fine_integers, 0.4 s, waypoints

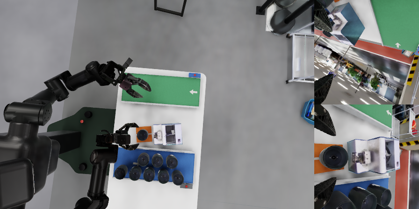R 446 148 121, 70 9 -71, 12 -99 -1, 94. L 479 375 268, 85 -41 -33, 47 30 83, 94. Camera 542 259 1283, -2 8 -100, 99 11 -1
44588,14818,12123,-28536,-1619,-11799,9400,47882,37510,26849,13393,13931,4242,9400

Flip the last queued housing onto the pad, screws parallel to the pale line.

44303,14773,13623,-28521,-1615,-11810,9400,47874,37494,26846,13389,13926,4242,9358
